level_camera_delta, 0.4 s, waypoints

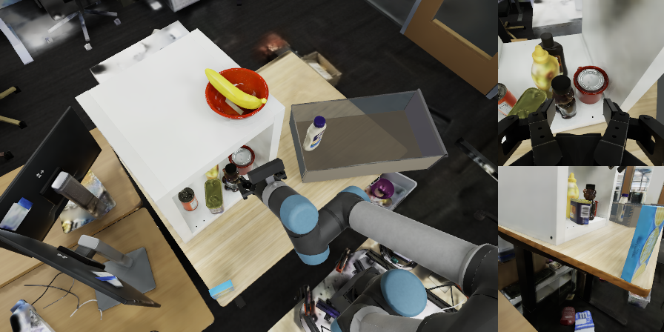R 12 864 405, -35 67 66, 88 0 47, 57. Camera 1106, 0 89 45, 100 0 0

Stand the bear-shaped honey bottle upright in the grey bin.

R470493486499496500501
